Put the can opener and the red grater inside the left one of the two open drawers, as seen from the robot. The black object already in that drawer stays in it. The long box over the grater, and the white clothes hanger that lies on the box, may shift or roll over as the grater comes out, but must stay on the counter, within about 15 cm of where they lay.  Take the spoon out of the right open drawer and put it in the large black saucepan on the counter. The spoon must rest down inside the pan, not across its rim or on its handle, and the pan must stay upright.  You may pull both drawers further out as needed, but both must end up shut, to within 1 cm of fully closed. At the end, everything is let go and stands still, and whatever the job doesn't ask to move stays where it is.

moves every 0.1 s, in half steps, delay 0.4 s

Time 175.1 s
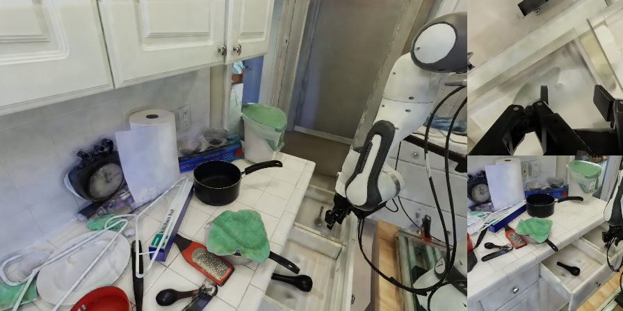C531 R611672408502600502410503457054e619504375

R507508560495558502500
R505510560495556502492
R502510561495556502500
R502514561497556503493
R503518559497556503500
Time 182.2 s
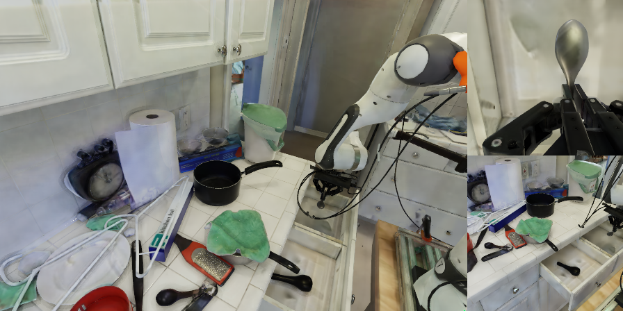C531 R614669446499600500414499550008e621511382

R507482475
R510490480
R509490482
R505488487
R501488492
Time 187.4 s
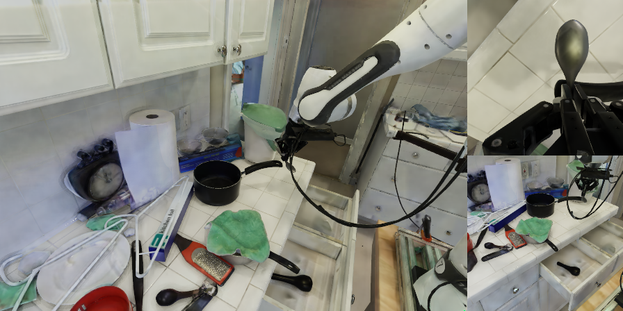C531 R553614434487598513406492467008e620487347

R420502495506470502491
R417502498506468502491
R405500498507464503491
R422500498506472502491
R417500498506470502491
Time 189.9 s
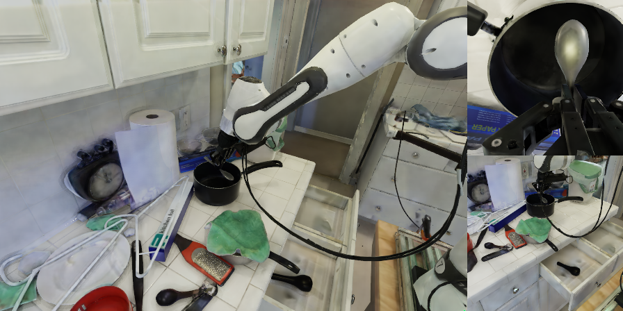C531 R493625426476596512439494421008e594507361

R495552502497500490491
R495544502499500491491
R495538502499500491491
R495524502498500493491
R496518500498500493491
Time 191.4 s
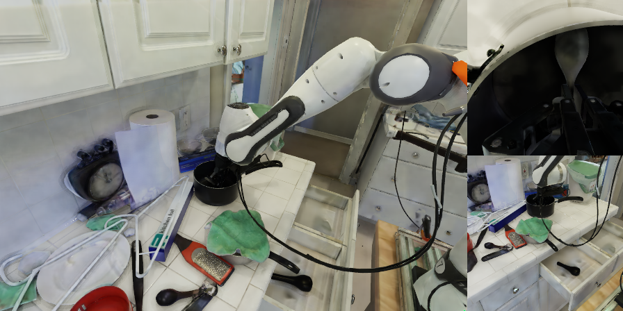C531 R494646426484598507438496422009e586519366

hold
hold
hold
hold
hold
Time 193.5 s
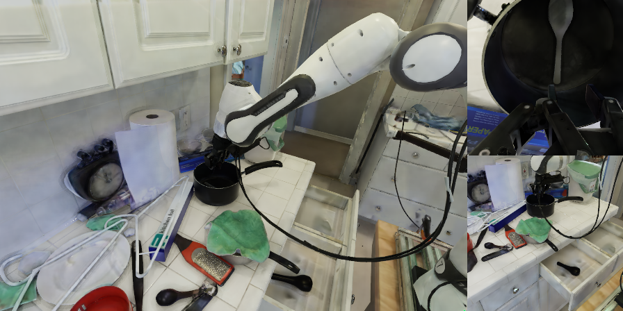C531 R489622426478597513440497420042e591509360

R517500393503460493500
R516498392505460493500
R514496392505460493507
R514494390505460493507
R516494392505458493505
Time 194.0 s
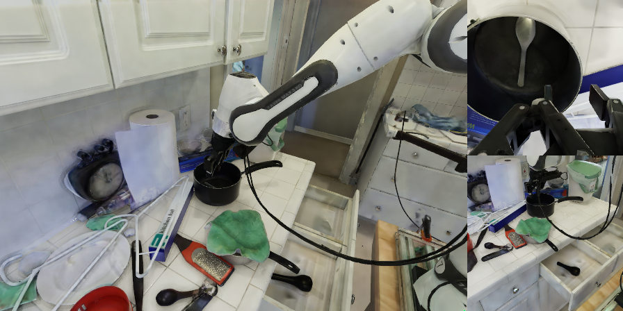C531 R489618407479597509457499410046e595501353

R516494392504458491500
R517496395504458491500
R517496395504460491500
R516496397505460491508
R516496397505460491508
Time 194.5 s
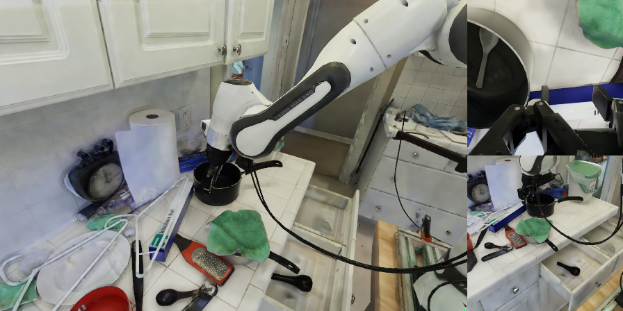C531 R487619388482598507477502403053e596499348

R516494397503460493505
R516496397503458493500
R515498399503458493500
R515502401504458491500
R515506401504458491507
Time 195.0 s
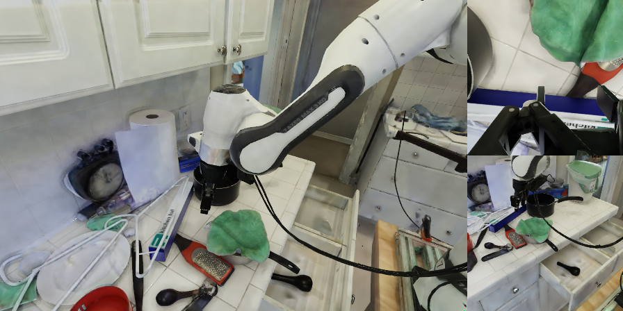C531 R486620369486599505499505400061e595497344

R512508402504458491507
R509512403503460493506
R507520404503460493500
R505526403503458493500
R503530409503460493500
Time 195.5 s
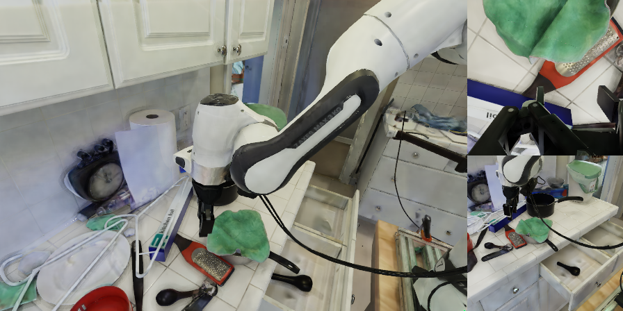C531 R486621351490599504522506403067e594497340

R502524432500468494500
R500520444500472496507
R496516455500476496507
R495514457500478496505
R494512459499478497500
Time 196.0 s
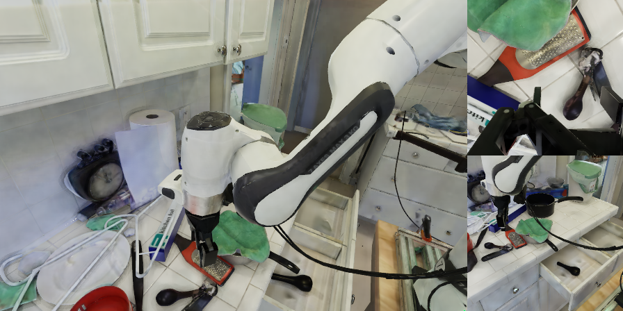C531 R486625334494600505542507409068e591498336

R494512461499480497500
R495510468499482497500
R494508472499484497500
R495506474499486497500
R495506474499486497500
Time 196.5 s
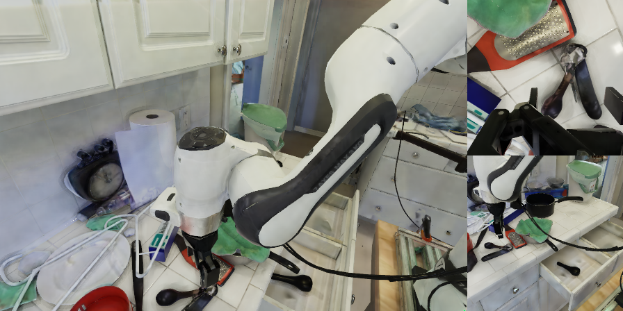C531 R486628327496600505551506414075e589500335

R496506473499486497500
R496504477498488499500
R496502483498490499500
R498500489498490499500
R497500490498490499500
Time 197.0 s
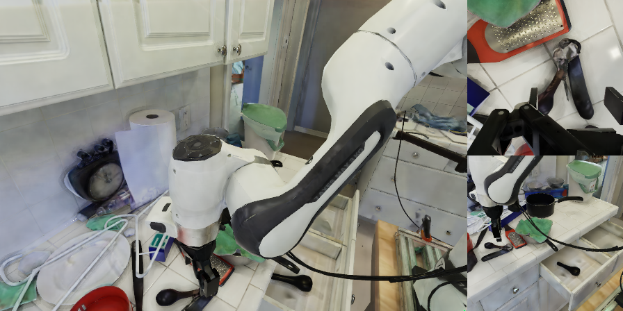C531 R486629324497600505554506416075e587501334

R497500490498492499500
R497500490498492499500
R499500491498494499500
R500500494
hold
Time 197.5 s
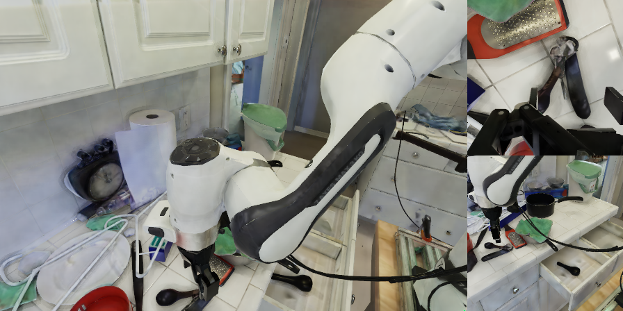C531 R485630323497600505556506418075e587501334

hold
hold
hold
R499528502498500499500
R498558506498498499500
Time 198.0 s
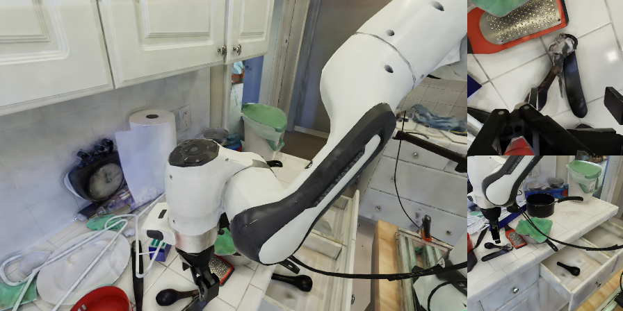C531 R485630322497600505559505419075e586502334

R498560506
R492574510499496502500
R487580512500494504500
R486572509502496505500
R487560506502496505500
R486548503502498505500
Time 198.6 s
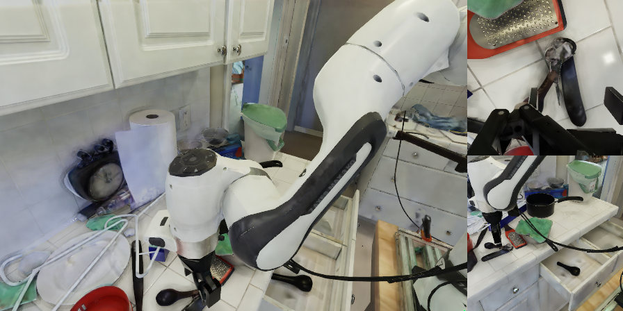C531 R487637322500600503559503420075e583505335

R487540501504500506500
R486526503504500506500
R488516504504500506500
R489506502504502506460
R490502505504502506460
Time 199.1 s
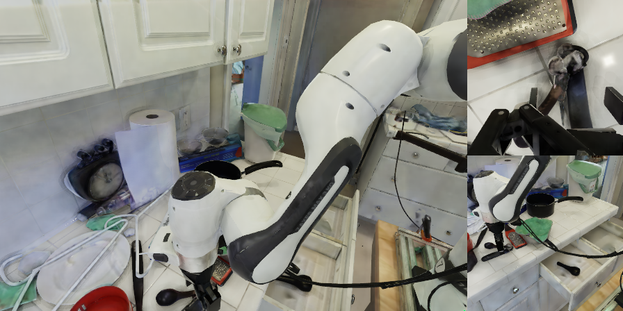C531 R486648323500600502561502421075e579510337

R490500503504502506460
R492502503504502506460
R495502502502502505460
R497502501501502503460
R502502501501502503462
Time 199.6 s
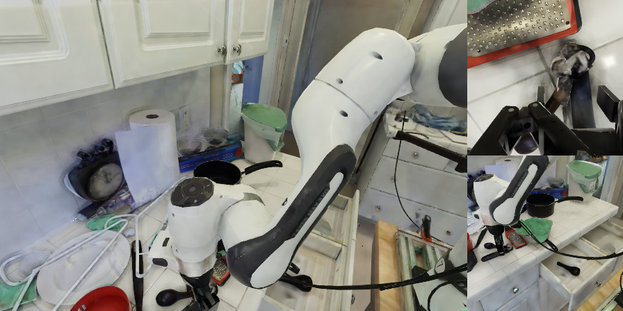C531 R486650323499600503562503422052e577512337

R502502501499502502462
R504502501500502500462
R506502500
R506502500
R506502500
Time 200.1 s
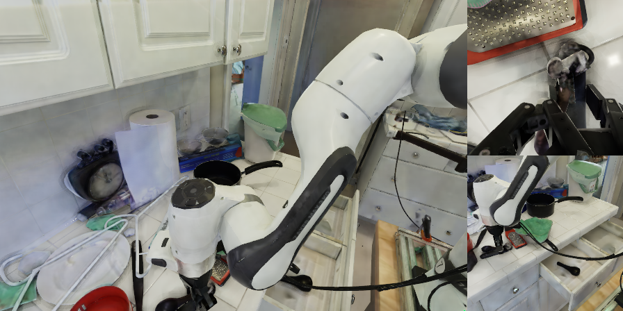C531 R484650323497600504561505421038e577512336

R506502500
R506466500
R508432501
R518394505
R528360506
R548338510
R564332512
R558374510
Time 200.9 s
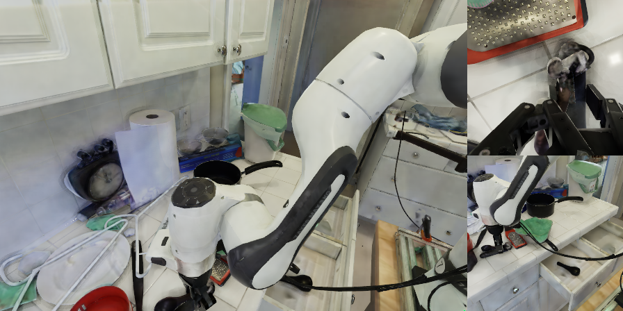C531 R484648323497600504561505421038e578510336

R549416506499494497490
R534456500499494497490
R525478497497494497490
R515484495495494496490
R510482495494494498490
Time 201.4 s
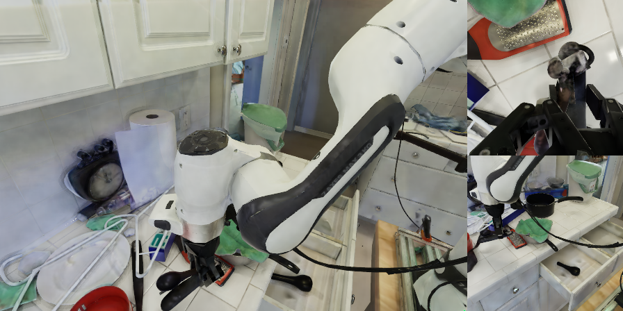C531 R488626325496600505559507419038e590498334

R505478498
R504482500
R504486500
R503494499
hold
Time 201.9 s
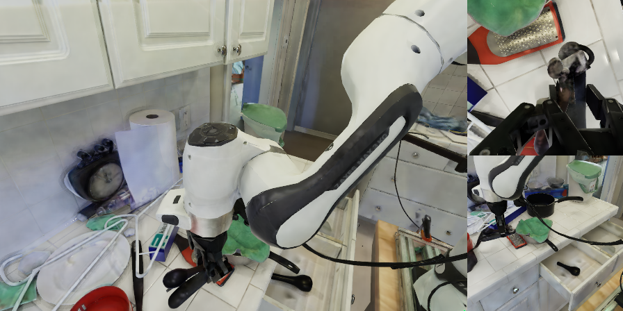C531 R491623325497600504560505420038e593496333

hold
R500504500
hold
hold
R496502500
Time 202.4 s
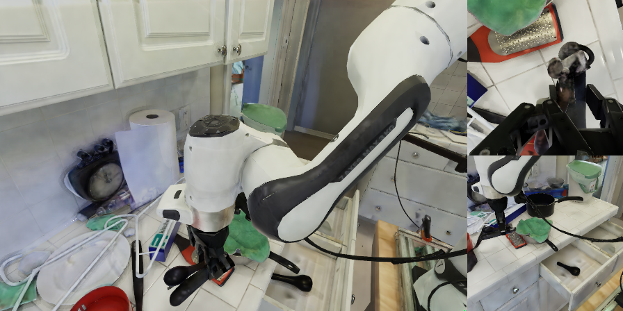C531 R492621325497600504561505421038e595494333

R496502500
R496502500
R496502500
R496502500
R496502500
R496502500
R496502500
R496502500
R496502500
R523502513500510500490
R550502526500518500490
R576502538498526499490
R576496536500524500490
R586490537502526501490
R593486536504528501490
R601486539504532501490
R588486532503526503490
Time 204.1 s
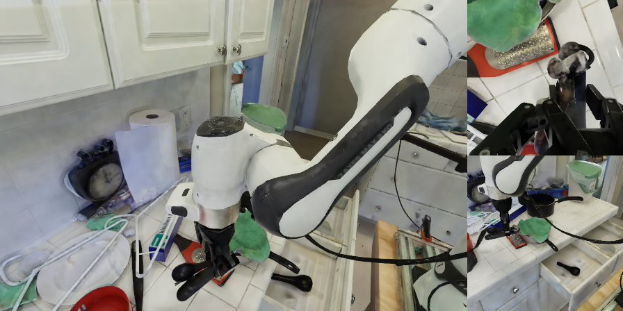C531 R498623329499600501555502416038e598493333

R591486535503526503490
R595488537501528503490
R602490541502532501490
R587488536504526501490
R587488536504526501490
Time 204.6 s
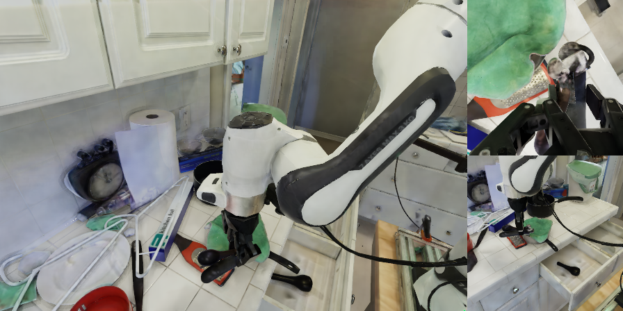C531 R511623335500600501542500409038e606488332

R590488534503528503490
R598490540503532503490
R585490535504526501490
R587492536504526501490
R589494536504528501490
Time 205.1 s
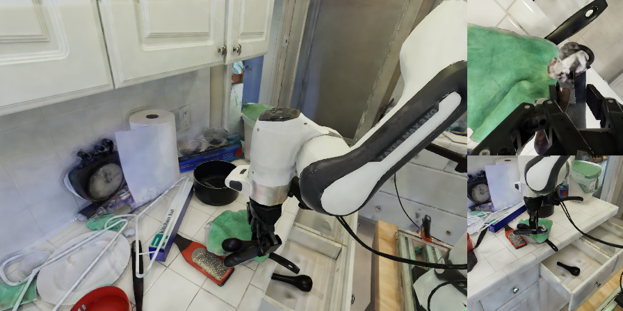C531 R525623342501600499527499404038e615484328

R596498541504530501490
R583496536504526501490
R583502534504526501490
R585506535504528501490
R592512540504532501490
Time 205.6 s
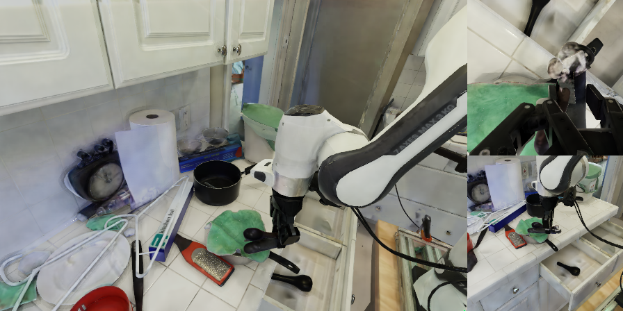C531 R539624349502600498511497401038e623482325

R578508532504526501490
R578514532504528501490
R580518533504528501490
R586526537502532501490
R573520532502526501490
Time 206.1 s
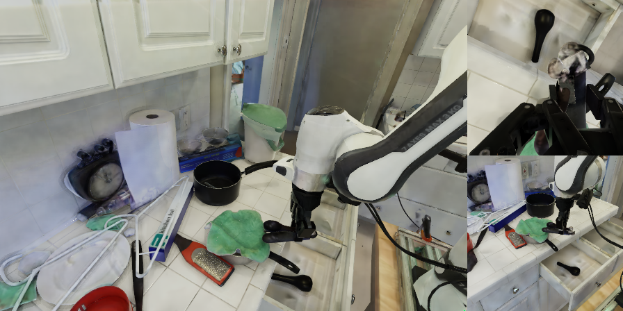C531 R553627356503600497495497400038e628481323

R571526532502528501490
R571530532502528501490
R579538535502530501490
R567534528502526501490
R565542527500528500490
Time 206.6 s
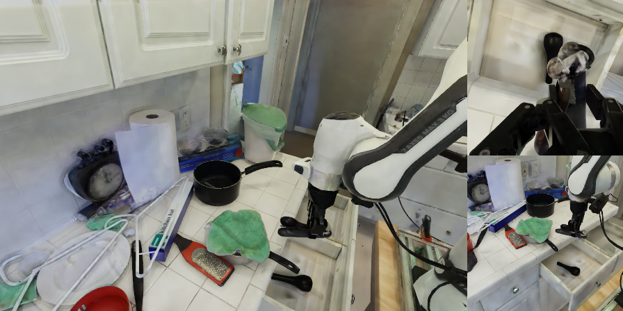C531 R566632362503600495480496402038e630480324

R563550526500530500490
R566560530501532498490
R555552523499526497490
R543564521501520498490
R531576518504514501490
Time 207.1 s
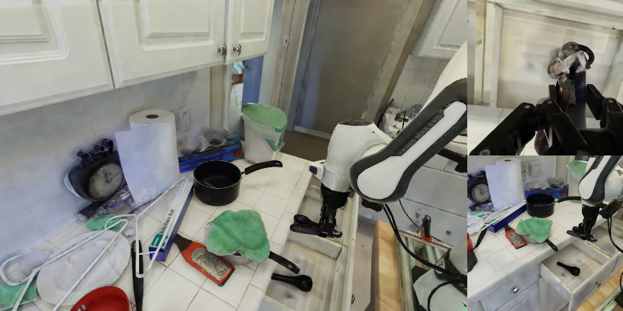C531 R578638368502600495465496407038e629481328

R527590519506510502490
R524580511502506501490
R516586508502504501490
R505592510
R495600513506498502490
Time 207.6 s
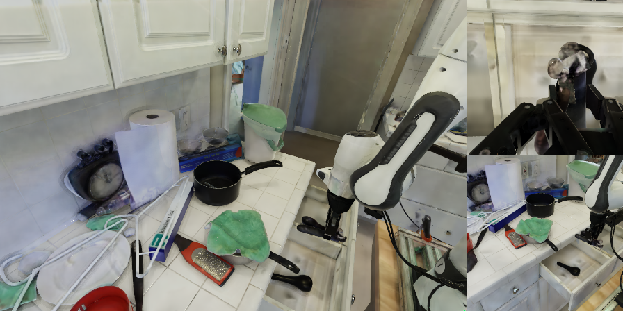C531 R585649373500600496453497412038e621485339

R496588511
R494594510
R492598510
R488598508
R487596506
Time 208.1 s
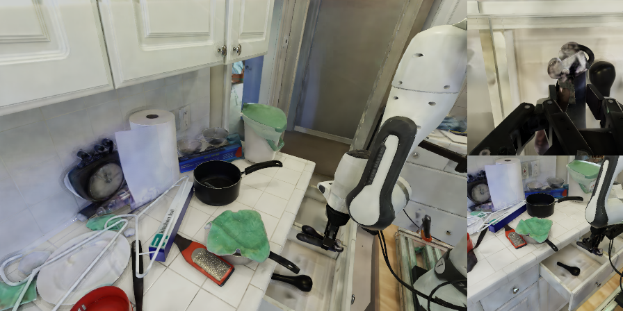C531 R588663375499600499450499413038e609495355

R488590504
R488578504
R490566503
R490550503503494499490
R493540502503494499490
